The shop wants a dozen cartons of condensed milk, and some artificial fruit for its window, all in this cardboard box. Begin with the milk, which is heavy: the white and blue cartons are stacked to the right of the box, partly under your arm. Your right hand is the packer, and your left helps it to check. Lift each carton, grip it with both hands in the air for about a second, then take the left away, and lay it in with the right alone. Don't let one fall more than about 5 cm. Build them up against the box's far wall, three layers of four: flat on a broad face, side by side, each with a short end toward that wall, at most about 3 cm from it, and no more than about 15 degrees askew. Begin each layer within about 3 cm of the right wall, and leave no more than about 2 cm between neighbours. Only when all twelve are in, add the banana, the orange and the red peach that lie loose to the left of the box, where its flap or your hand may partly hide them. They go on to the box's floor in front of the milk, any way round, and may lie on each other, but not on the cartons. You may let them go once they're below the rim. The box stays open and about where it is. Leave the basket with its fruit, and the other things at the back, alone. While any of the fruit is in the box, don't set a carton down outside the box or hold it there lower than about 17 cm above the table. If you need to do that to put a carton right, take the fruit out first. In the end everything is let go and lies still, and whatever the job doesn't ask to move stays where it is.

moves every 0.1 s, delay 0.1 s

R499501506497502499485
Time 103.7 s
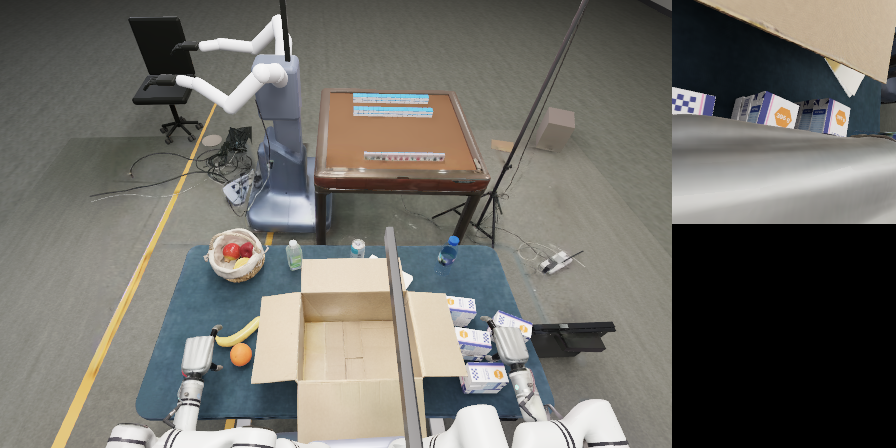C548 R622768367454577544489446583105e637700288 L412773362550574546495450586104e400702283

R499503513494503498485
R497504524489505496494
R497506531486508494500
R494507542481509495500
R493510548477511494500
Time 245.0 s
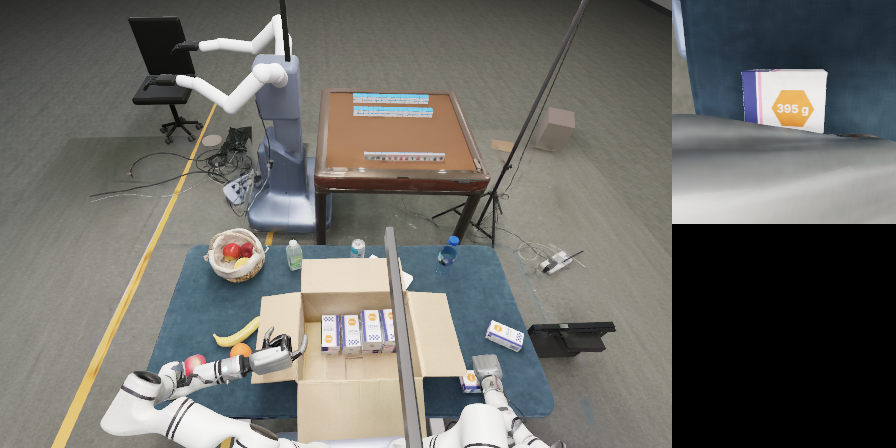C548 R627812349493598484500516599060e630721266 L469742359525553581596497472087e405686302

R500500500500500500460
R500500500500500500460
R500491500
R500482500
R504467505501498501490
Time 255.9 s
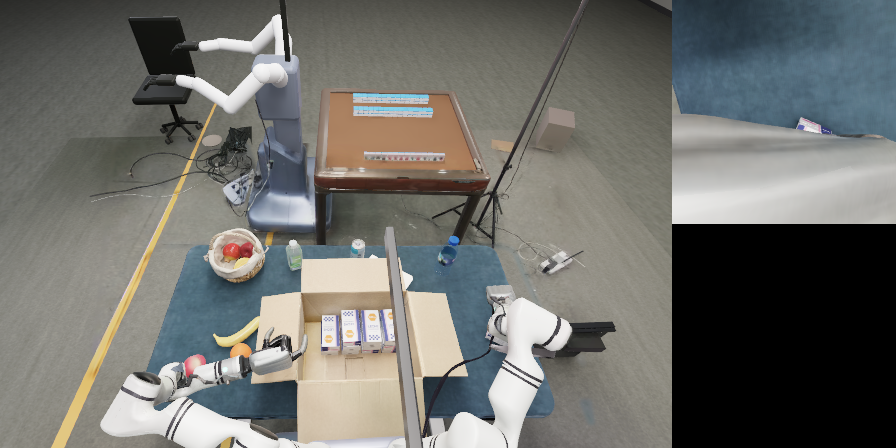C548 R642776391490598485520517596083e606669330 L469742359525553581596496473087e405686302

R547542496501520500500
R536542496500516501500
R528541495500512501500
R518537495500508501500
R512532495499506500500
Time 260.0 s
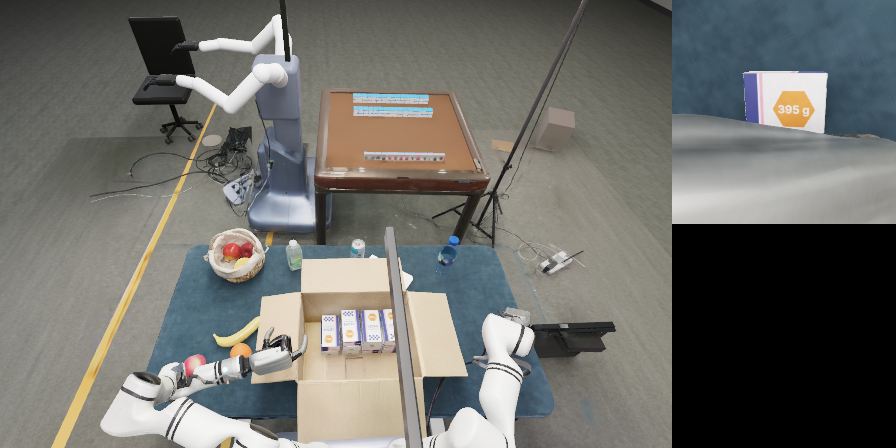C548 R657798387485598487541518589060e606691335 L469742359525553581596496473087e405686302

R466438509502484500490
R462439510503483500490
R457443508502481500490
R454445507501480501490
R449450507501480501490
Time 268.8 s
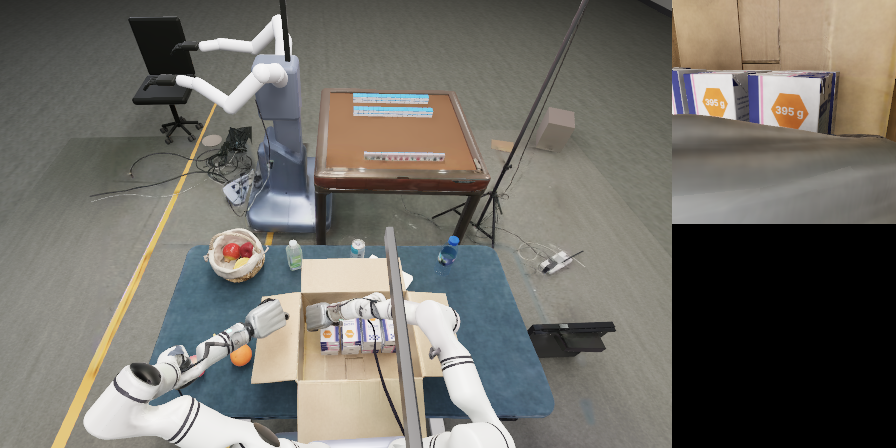C548 R498787387539592493408539498082e565687345 L449747373484596522590505543073e417656296

R505467501500502501500 L463523509487477496500
R515461501500505502500 L463524509487477494500
R534460505501510503500 L464526509487477492500
R548462507501514503500 L465527510488477492500
R561469508500516502500 L468530509488477491500
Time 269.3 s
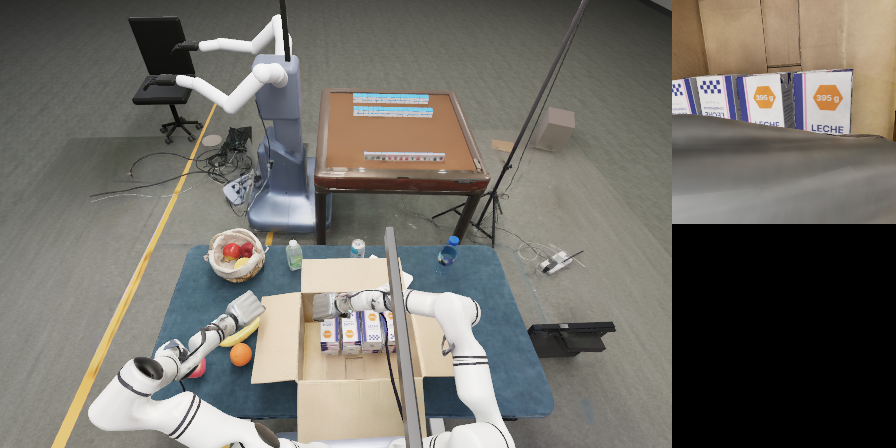C548 R509770387535593489407536509082e575673341 L430759378494600493565509575073e416659300

R563473509501517503500 L471532508489477491500
R565477507500518503500 L473534508490477490500
R566478507500518503500 L476535508490476488500
R566479507501518503500 L476537508491476488500
R565480505501518503500 L477538508493477488500
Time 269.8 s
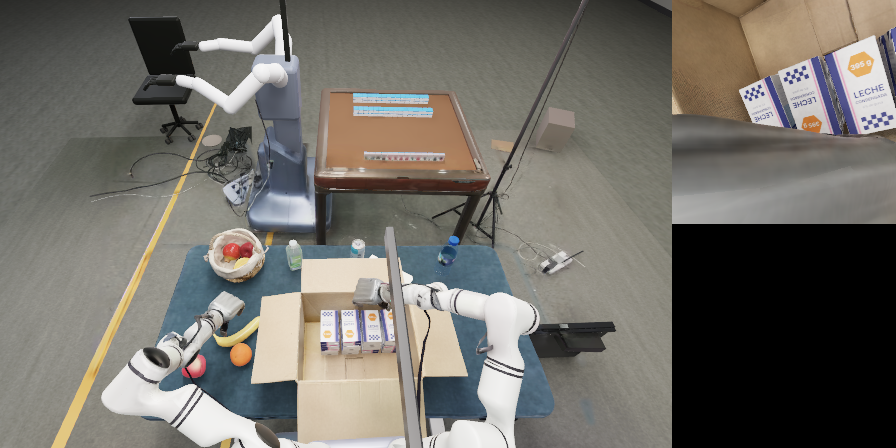C548 R542758391526594481413532536082e595660330 L416775383520596479531514594073e413671308

R561481505501517503500 L480539506494478488500
R558481506501516503500 L481539504495479488500
R550484504500514503500 L486538503496483489500
R544487502500512502500 L488537503497486491500
R535489501500509502500 L495533502498490494500
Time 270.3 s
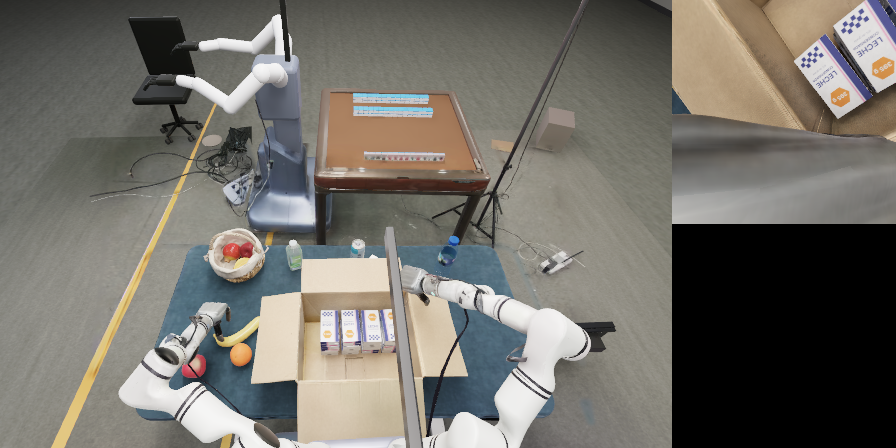C548 R570750393517596476424528558082e609656318 L407794386546587484500518598073e411686314

R529490502501508502500e514501485 L499529500499493496500
R520493501500506501500 L503521500500496497500
R516495501501503499500 L503516499
R507497500 L502508500
R503499500 L501503499
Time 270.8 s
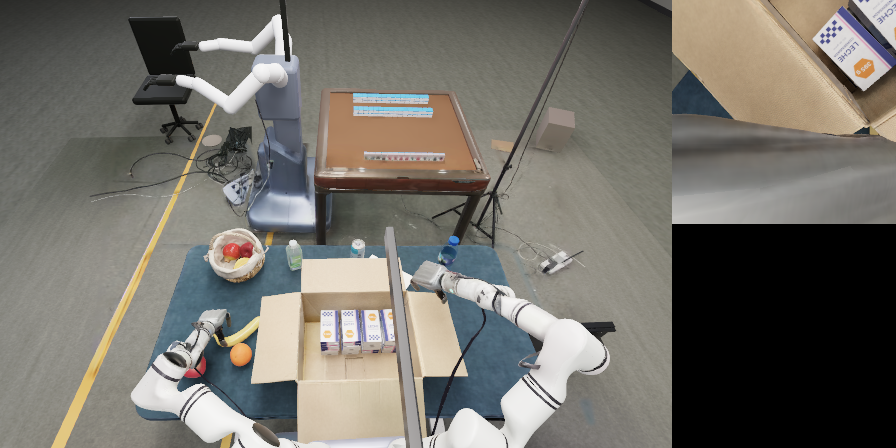C548 R580747394514596476429526565082e613656313 L407804386550585486494519598073e411695316

hold
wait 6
L504506500499495500500
L508512500499491500500
L514518501500492496500
L512521500500497498500
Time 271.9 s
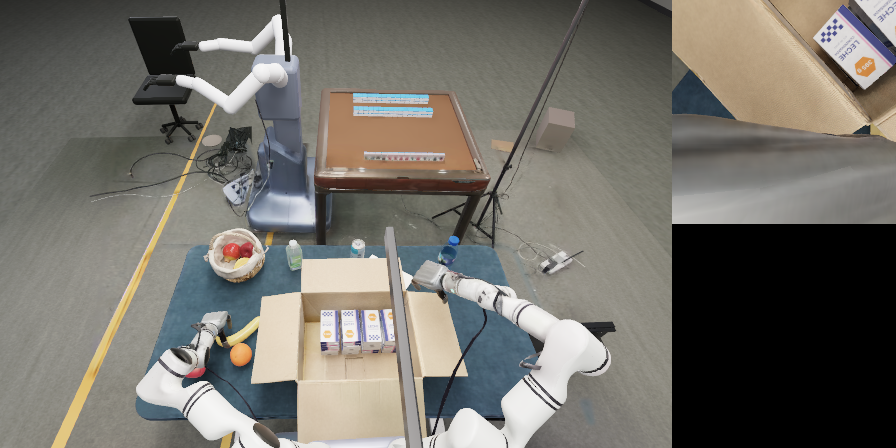C548 R580747394513596476429526565082e614656313 L409808386551585489487520597073e413697319

L506518499
L504513500
L501506502
L500502500
hold
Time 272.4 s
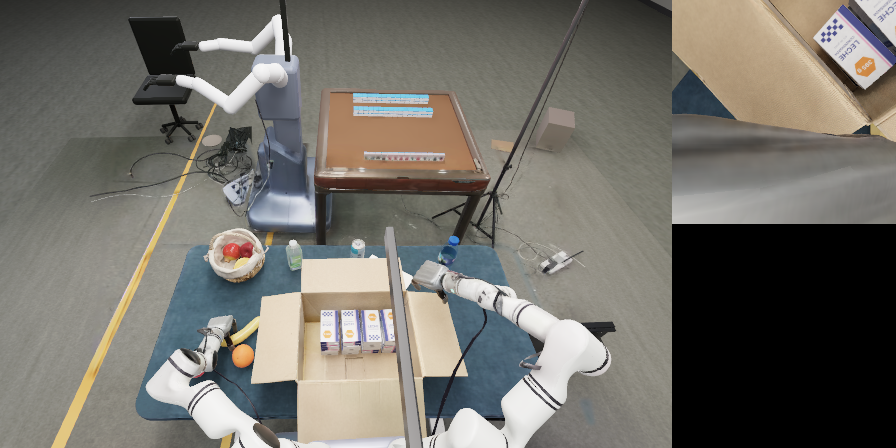C548 R580747394513596476429526565082e614656313 L411813386551585489487520597073e415702320

hold
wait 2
L500500500500500500460
L500500500500500500460
L500500500500500500460
L500500500500500500472
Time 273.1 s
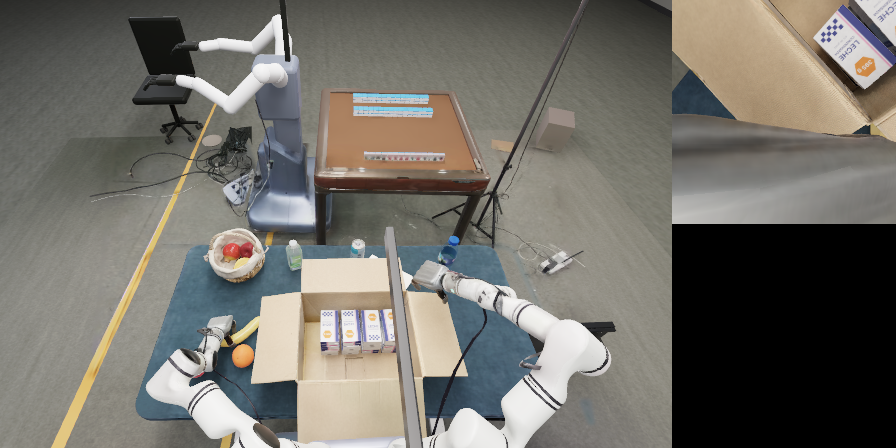C548 R580747394513596476429526565082e614656313 L411813386551585489487520597035e415702320

L500500500500500500472
L500500500500500500472
L500491500
L500482501
L499467505
L500457506500499500490
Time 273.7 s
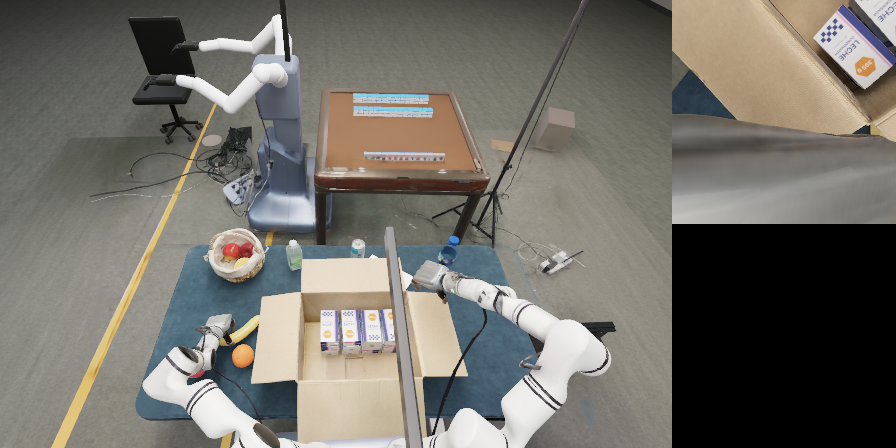C548 R580747394513596476429526565083e614656313 L411807386551585489487521597035e416693320

L504444504498497501490
L510436501497496501490
L517433497496496500490
L520434492494496500490
L529438487492496500490
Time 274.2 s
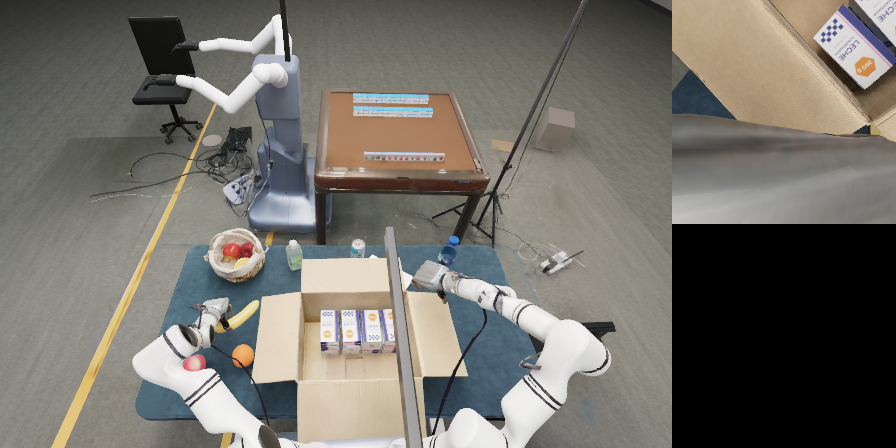C548 R580747394513596476429526565083e614656313 L416776385551585486481527594035e427666319

L534440485492495500490
L545450482492496500490
L552457481491496501490
L562470480491498502490
L563479480493499503490
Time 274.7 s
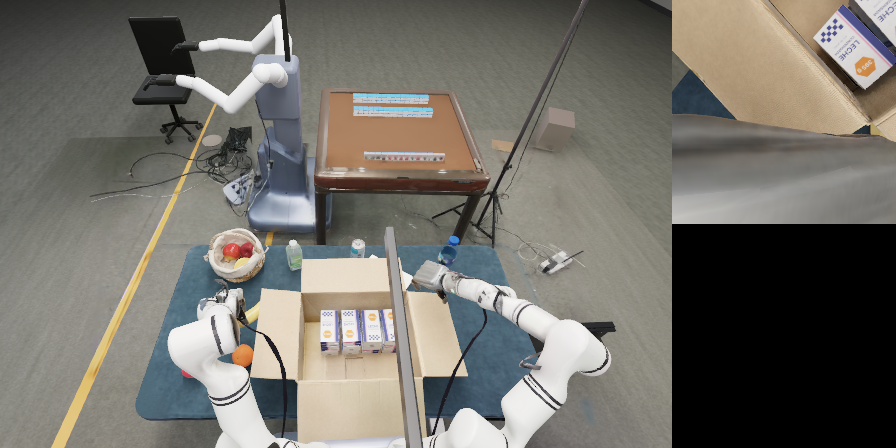C548 R580747394513596476429526565083e614656313 L439752376552583478472540587035e456645313

L566490478493499503490
L568495479494499502490
L568502477495500503490
L571507478497500502490
L574515481499500501471
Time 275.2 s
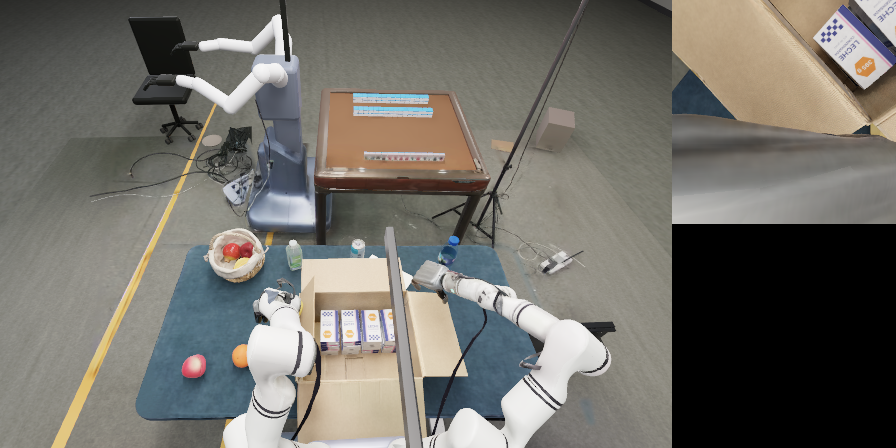C548 R580747394513596476429526565083e614656313 L469751364549583473464548580037e488645305

L573521483500501501470
L560536480499500502472
L554548477499499501473
L541557477499498500474
L500500500500500500490
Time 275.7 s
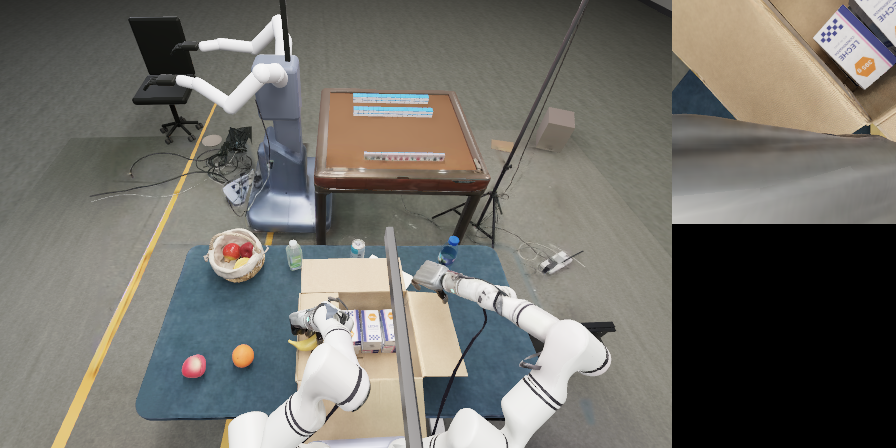C548 R580747394513596476429526565083e614656313 L489757362545586476462543582032e505653299

L500500500500500500490
L502504496
L501502497
L501502498
L501502498
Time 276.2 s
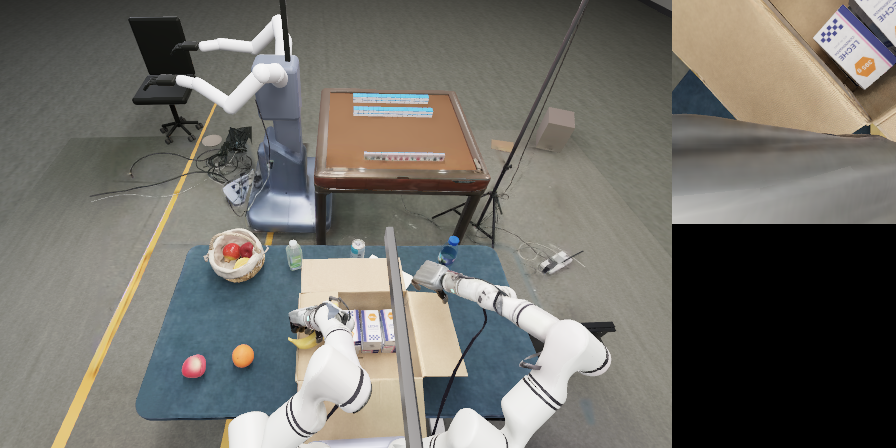C548 R580747394513596476429526565083e614656313 L489757363545586476462543582032e505652298

L501501497
L501502497
L500494498
L500487498
L496476498
L494470499
L491472500
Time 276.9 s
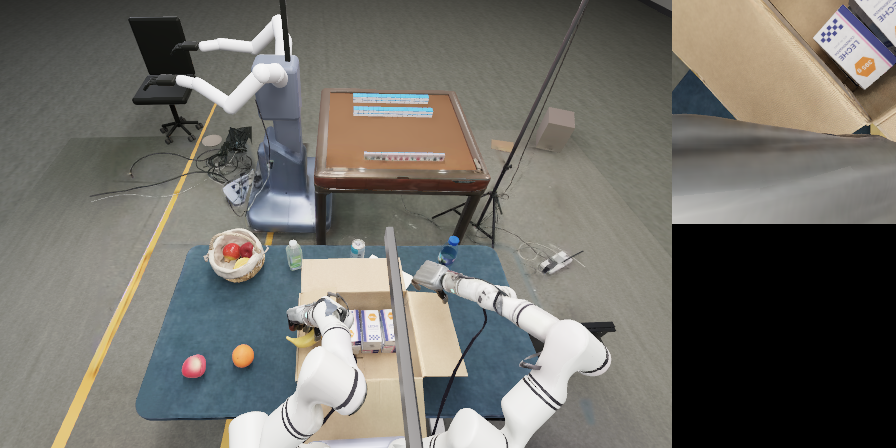C548 R580747394513596476429526565083e614656313 L486749362545586476461543581032e502649296

L489477501
L491484502
L494489502
L498495501
L501498501e494497501
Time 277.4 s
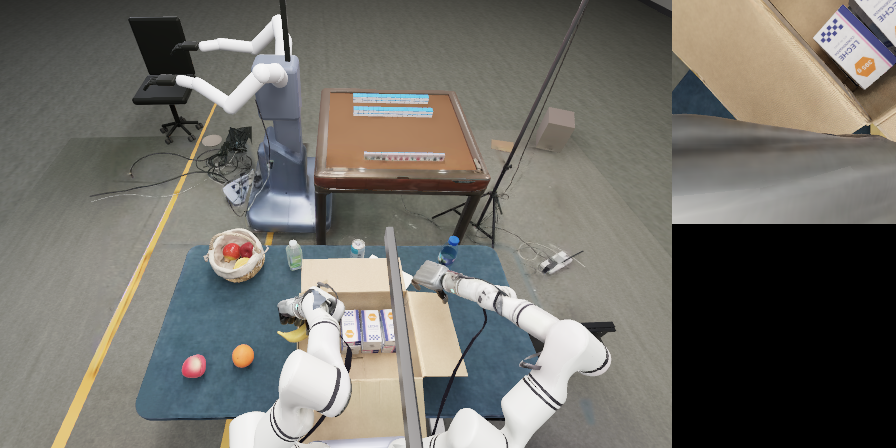C548 R580747394513596476429526565083e614656313 L482741362545586476461543581032e497644294

L502499501e495497501
hold
L502500500
L502500500
L502500500
L502500500
hold
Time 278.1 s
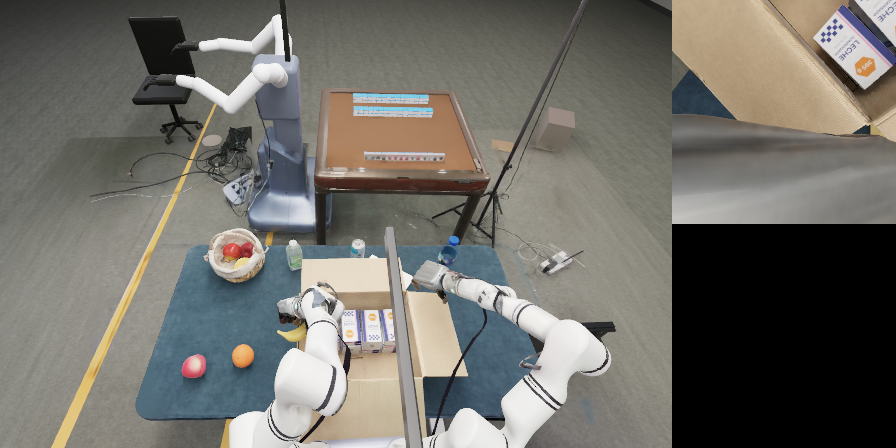C548 R580747394513596476429526565083e614656313 L482741362545586476461543581032e495643294

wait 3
L499494500
L499488501
L497478501
L495472501
L494470501
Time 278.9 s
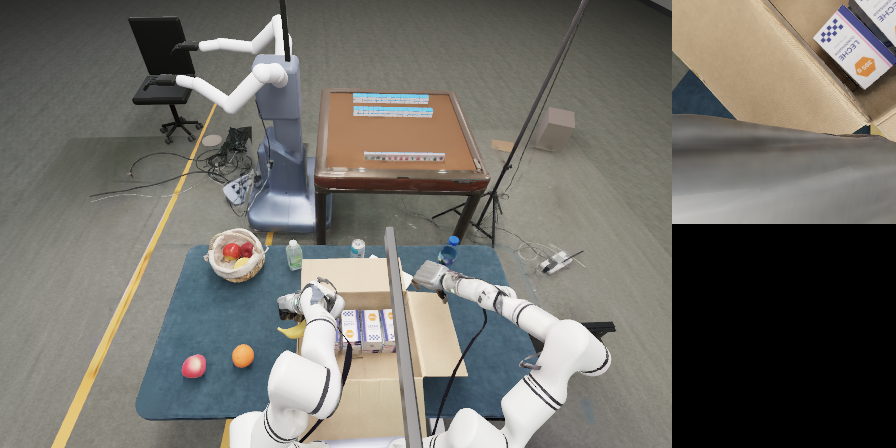C548 R580747394513596476429526565083e614656313 L482733363545586476462543582032e492641293

L495470500
L495474500e481491498
L495478500e482492500
L495486499
L496490499
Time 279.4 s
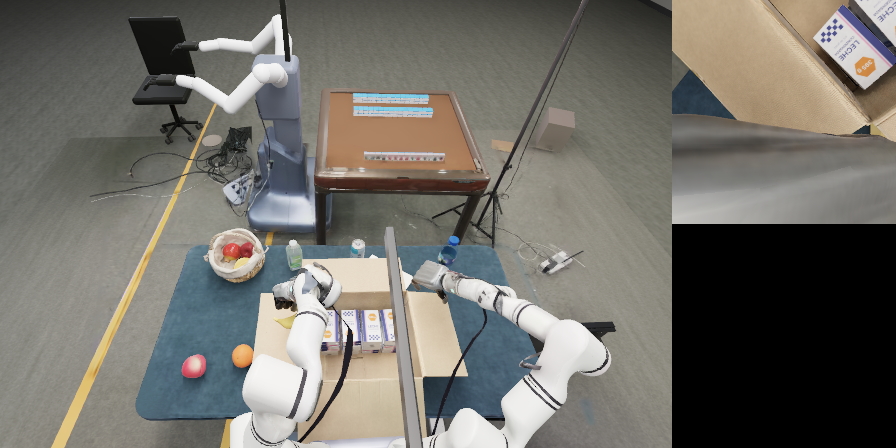C548 R580747394513596476429526565083e614656313 L481721363546586476462543582032e485638291

L497495499
L497499500
L496500499
L496500499
L497501499
L497501499
L497501499
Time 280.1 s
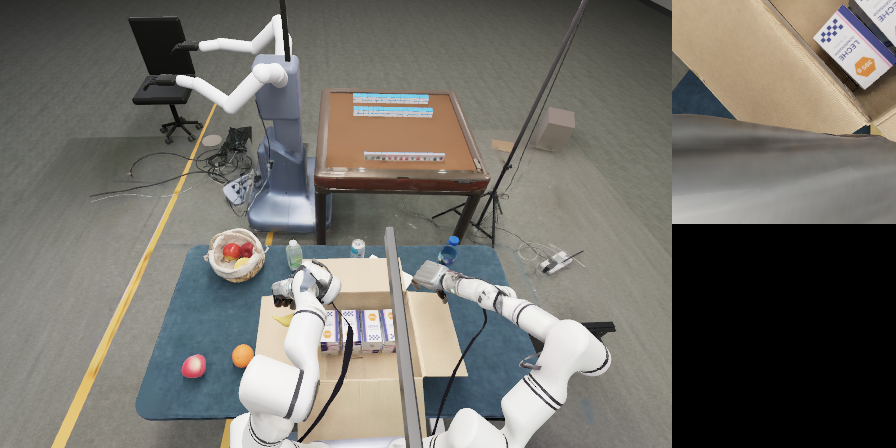C548 R580747394513596476429526565083e614656313 L481720363546586476462543582032e484637290

hold
hold
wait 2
L504506499500503501490
L508512498499506501490
L517523496498510502490
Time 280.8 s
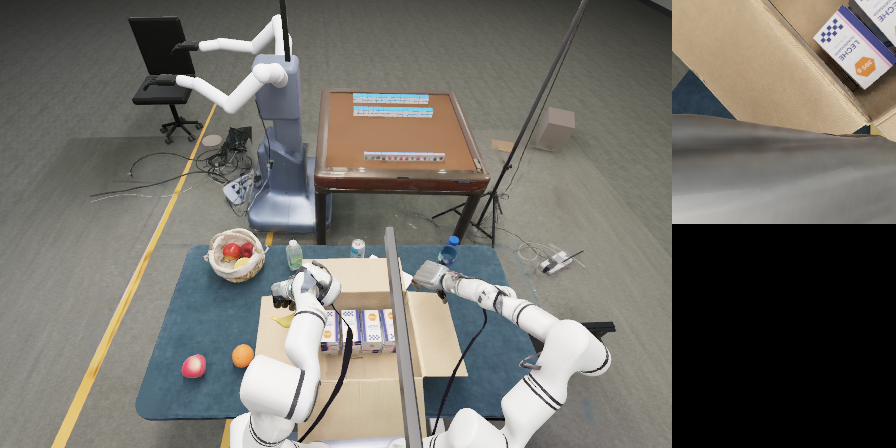C548 R580747394513596476429526565083e614656313 L481722362543586474464543583032e486638291

L522530495498513503490
L528541491498518504490
L532547491498521505490e516509507
L533553489498523506490e521514510
L530555490498524506490
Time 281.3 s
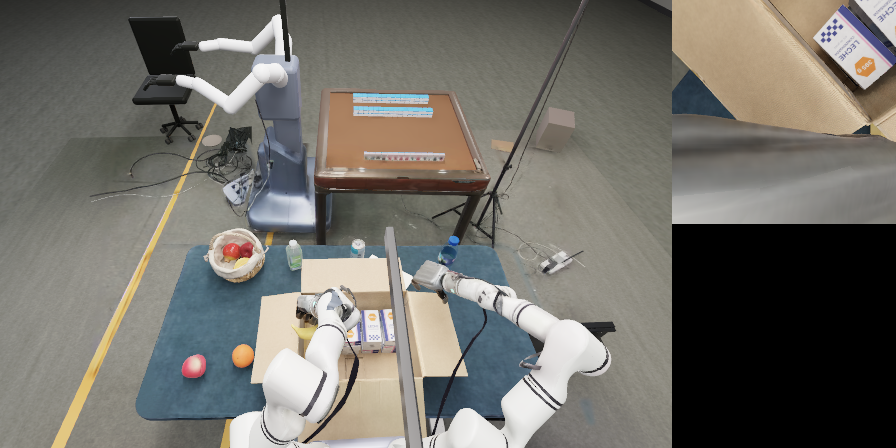C548 R580747394513596476429526565083e614656313 L495743359526588460488544589032e495644292

L522559488498523506490
L515561489499523506490
L505560489499521506490
L500558490499519505490
L496553491499515504490
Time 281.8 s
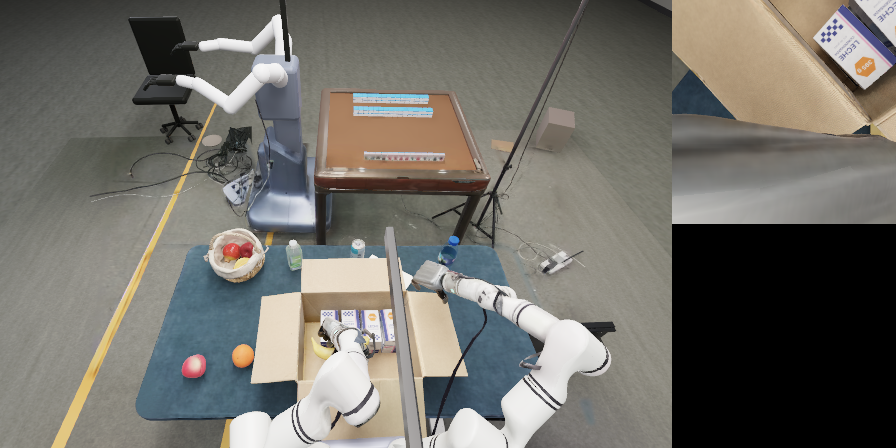C548 R580747394513596476429526565083e614656313 L501773353500588453517547587032e512660294

L494547493500513503490
L495540495500510502490
L495535496500508502490
L497528498501505501490
L499524500
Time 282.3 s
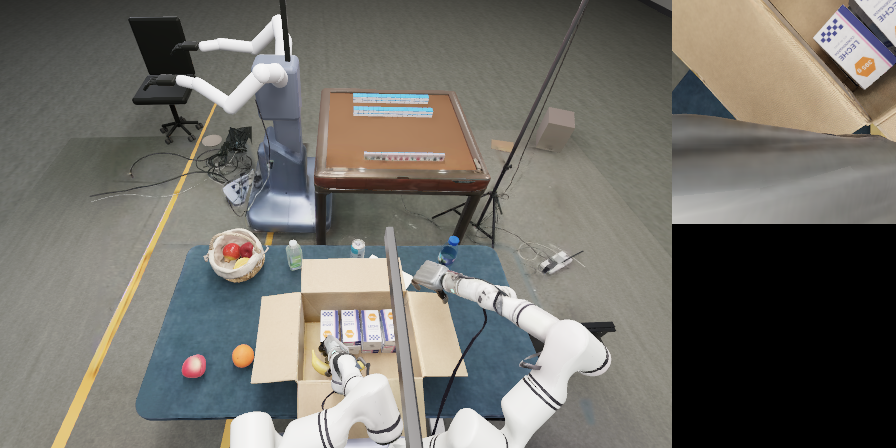C548 R580747394513596476429526565083e614656313 L497793350487588454529548583032e524681292

L501517501
L502513500
L503507500
L502503499
L502500500
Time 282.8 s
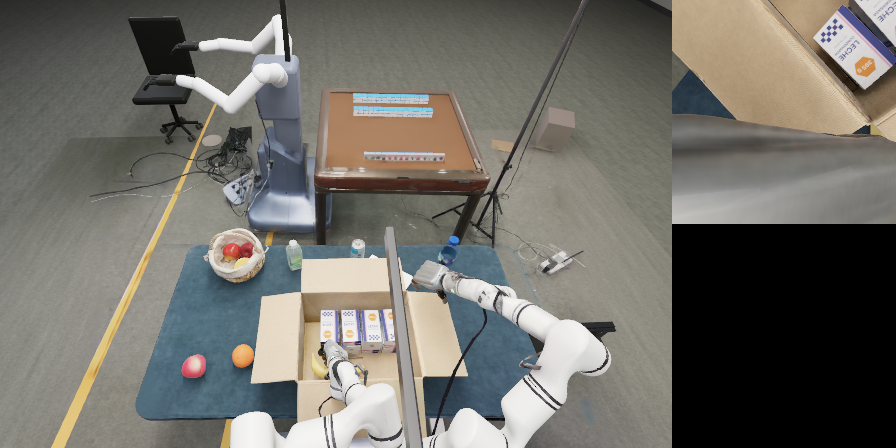C548 R580747394513596476429526565083e614656313 L497799350487588454529547583032e526689291

L502500500
L502501500
L502501500
hold
L501500500500500500540
L501499500500500500540
L501498501500500500540
L501496501500500500540
L500488503500500500535
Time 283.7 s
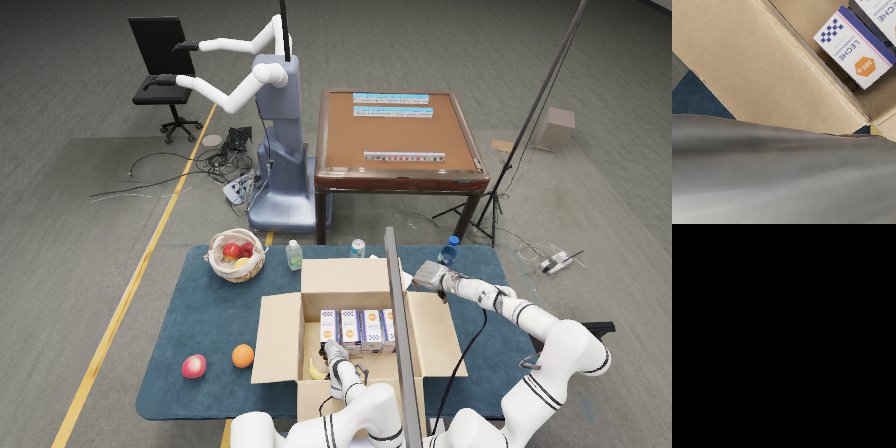C548 R580747394513596476429526565083e614656313 L498798351488588454530547583081e525686292

L500481504500500500519e493474509
L496468505499501501507e487459511
L496459503
L488448508498502500500
L482442512497502500500
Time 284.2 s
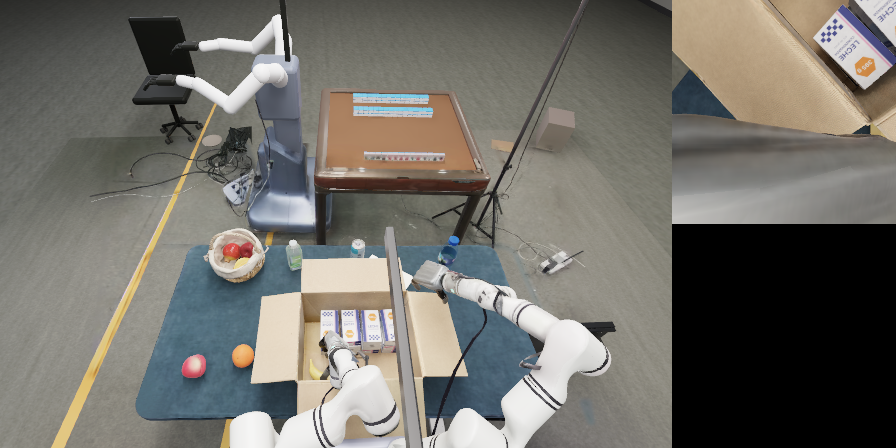C548 R580747394513596476429526565083e614656313 L496781353486587453533549581096e514667297

L473441516497502500500
L468444517497502500500
L458450515498502499500
L454454515499504497500
L446466513499504497500
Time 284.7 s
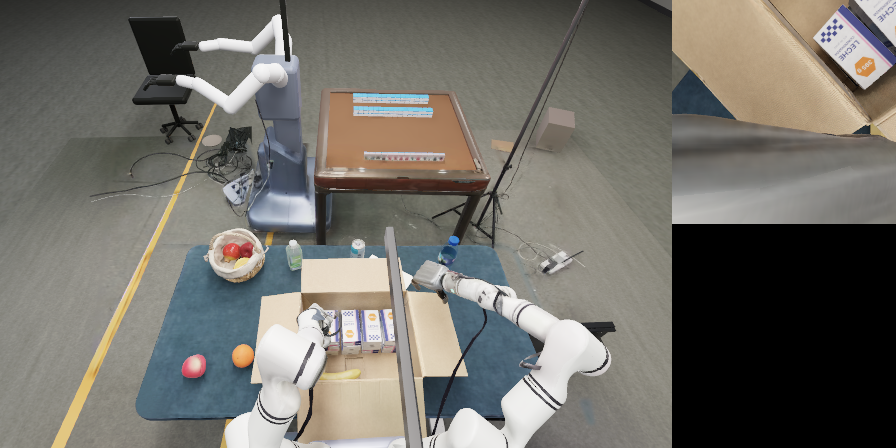C548 R580747394513596476429526565083e614656313 L479753362483585451539552576096e479642304

L440476512500503497500
L436489511499502497500
L435498510499502497500
L436508507498501496500
L437513507498500496500
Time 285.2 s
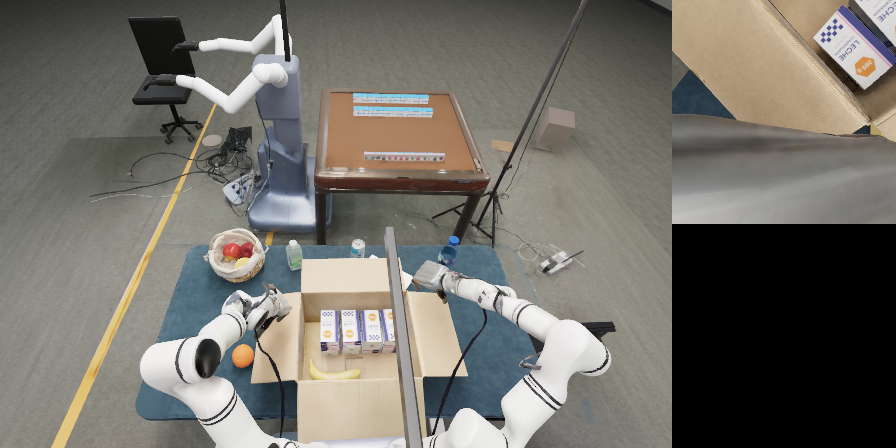C548 R580747394513596476429526565084e614656313 L446748368478585452548552570096e439644303

L439521505497499496500
L441526505497500497500
L445534502497501497500
L447537502497501497500
L449540501496501497500
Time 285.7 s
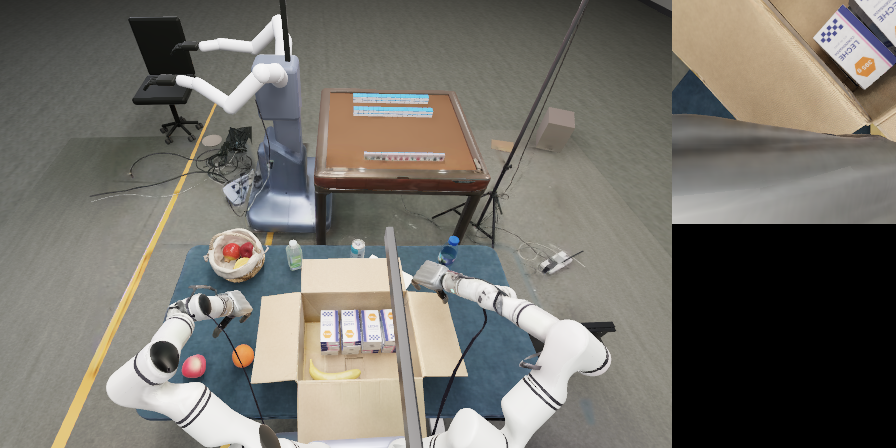C548 R580747394513596476429526565084e614656313 L415761372478584451553553566096e420659305

L450542501497502498500
L456544497497502498500e475552506
L461544495497502498500e481553505
L469541493498503499500
L476538492
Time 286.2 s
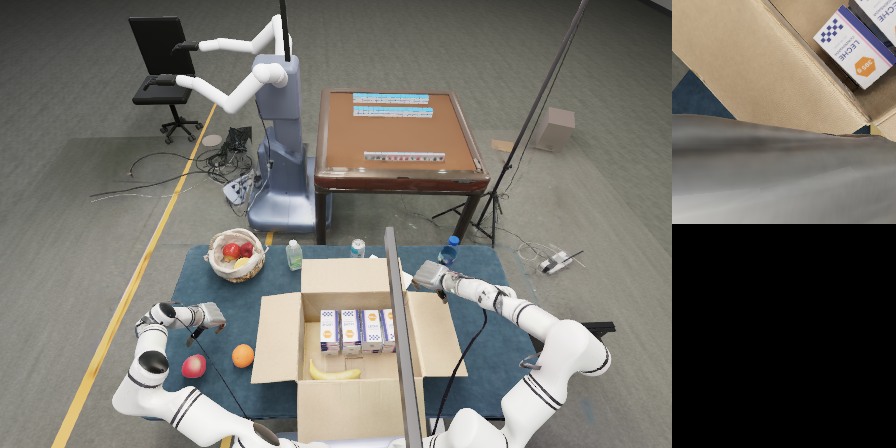C548 R580747394513596476429526565084e614656313 L392782372476583449557554562096e409682309

L484532491498501499500
L488527491
L494520493
L497515493
L499507497
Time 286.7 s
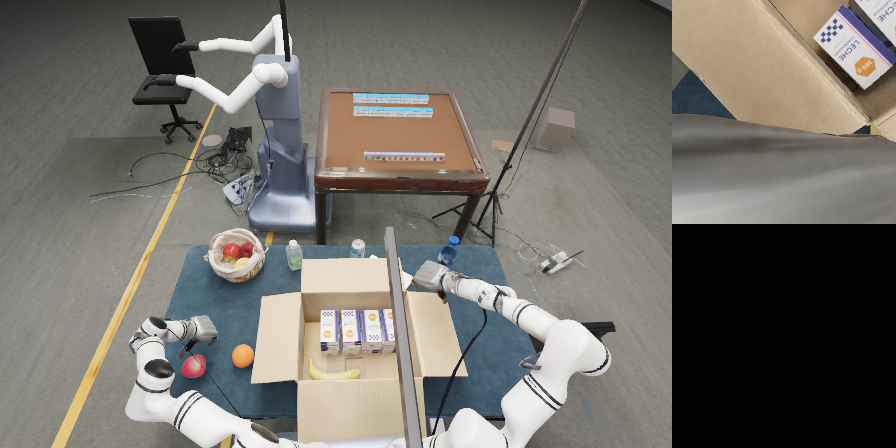C548 R580747394513596476429526565084e614656313 L387795368477582448558555560096e407694310

L500502499
hold
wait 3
L498509496
L496519492
L495526487
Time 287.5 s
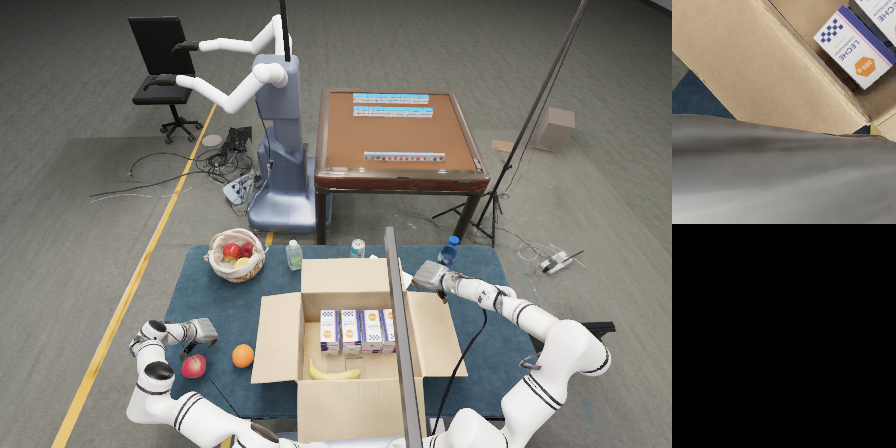C548 R580747394513596476429526565084e614656313 L386798366476582448558555560096e407697309

L495526487
L496520490
L497514493
L498507498
L499503499
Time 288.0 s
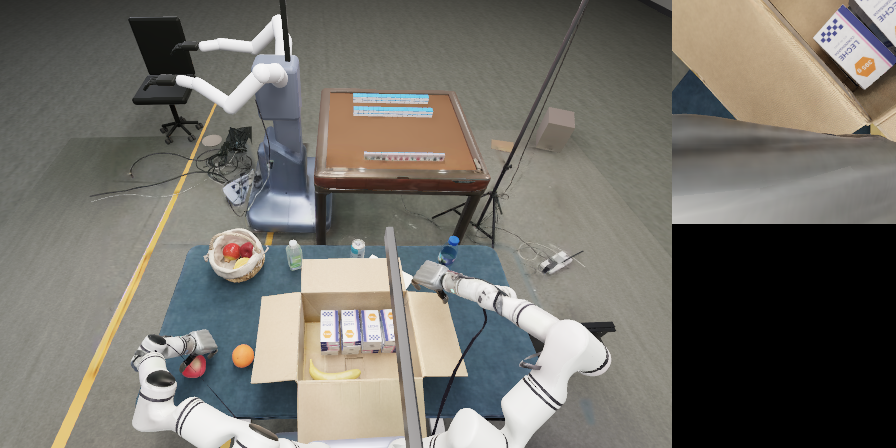C548 R580747394513596476429526565084e614656313 L384807362477582448558555560096e406704307

hold
hold
hold
L500500500500500500460
L500500500500500500460
L500500500500500500460
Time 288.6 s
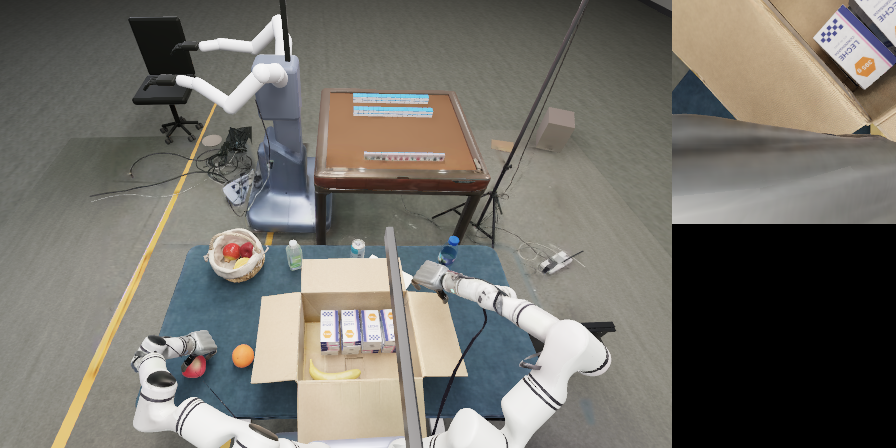C548 R580747394513596476429526565084e614656313 L383807362476582448557555561071e406704307

L503501499500501499460
L503501499500501499460
L502501499500500499460
L502492499
L502483499
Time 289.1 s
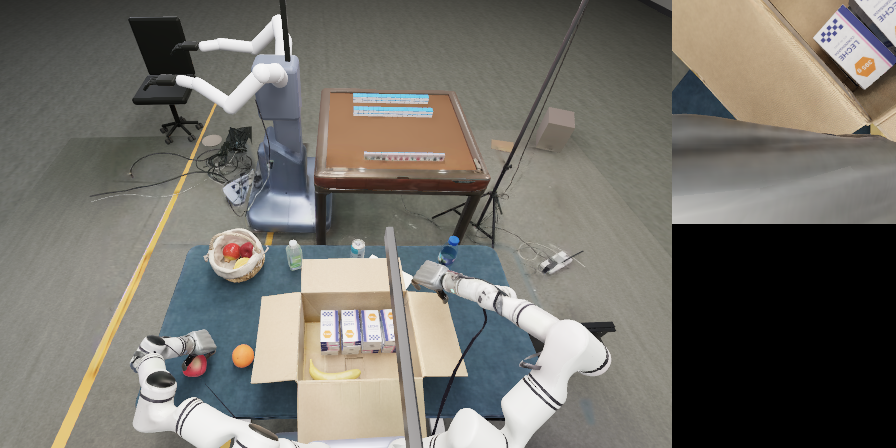C548 R580747394513596476429526565084e614656313 L385806362477582448558554560071e406701306

L503468500500499501490
L506458500500497501490
L517449499499495501490
L525444499499493501490
L534444499500493500490
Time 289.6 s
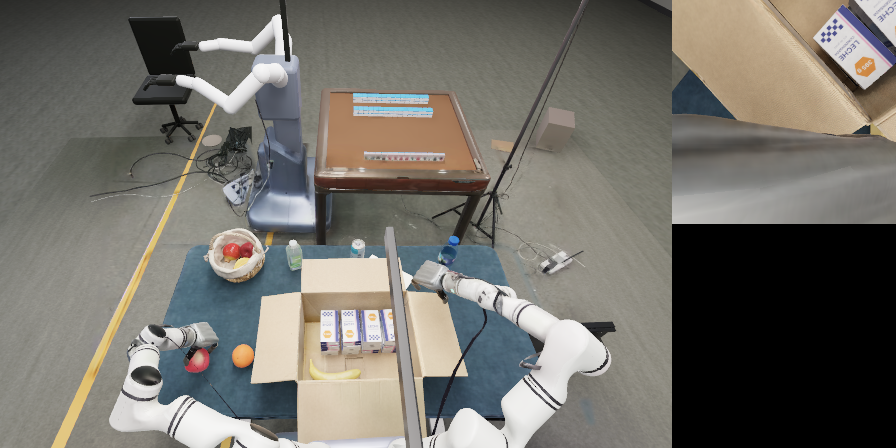C548 R580747394513596476429526565084e614656313 L394785361484581444554555564070e408681303

L538446499500491500490
L543450498499490500490
L546452499499489501490
L549457498499489501490
L551459499500490500490
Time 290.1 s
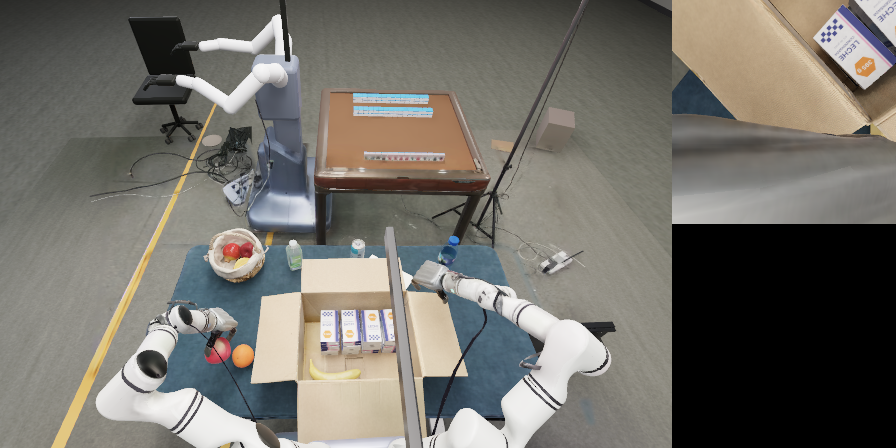C548 R580747394513596476429526565084e614656313 L419761359500580439540555573070e420656301

L554464498500490500490
L556468498500490500490
L559476498500491500490
L560481497500490500490
L562489496500490500490e523491508
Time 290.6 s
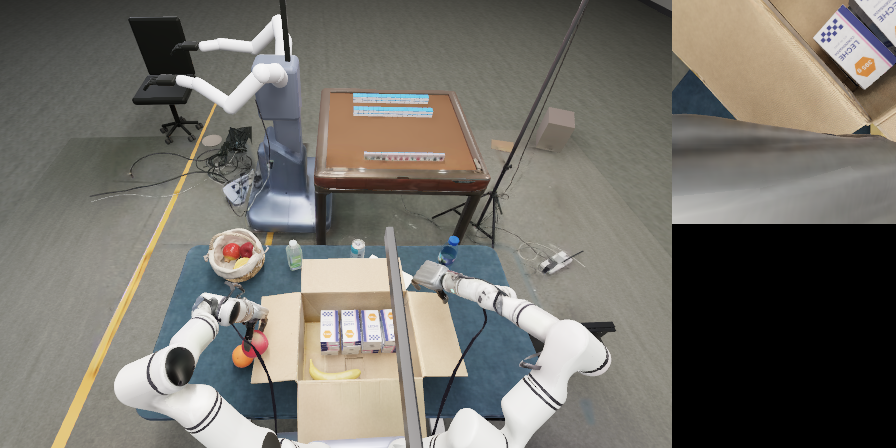C548 R580747394513596476429526565084e614656313 L450747357521578441522555580070e436643301

L563494496500490500490e525494513
L563500496500492500490
L565504496500491500490
L563512494500489500490
L563516496501489499490
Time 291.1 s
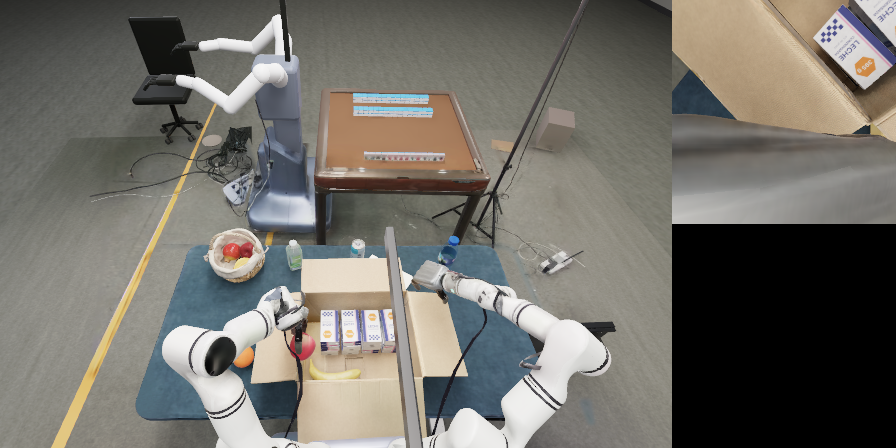C548 R580747394513596476429526565084e614656313 L481748355537576446506556583070e452641307

L560521496501490499490
L561524496501489499490
L559529496501489499490
L558531496501489498490
L556535495501488499490
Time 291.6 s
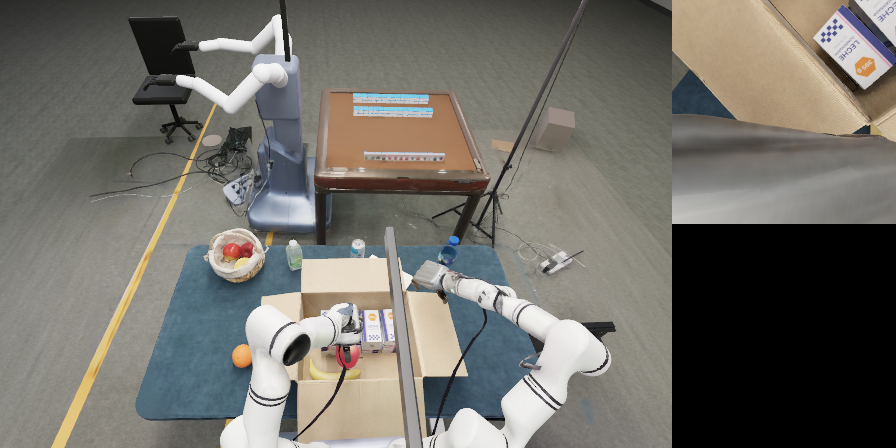C548 R580747394513596476429526565084e614656313 L516762353553574460486555583070e484650315

L556537495501489499490
L553541494500490498490
L549543496500490498490
L540544497500492499490
L534543497500493499490
